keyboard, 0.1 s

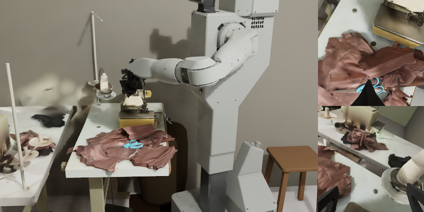R -183 594 2012, -89 33 -31, -41 -33 85, 89. L -159 601 1804, -24 82 53, 91 0 42, 0. Camera 886, 0 34 94, 100 0 0

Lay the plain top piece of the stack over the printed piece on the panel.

L> d9 f8 w8 q1 z15
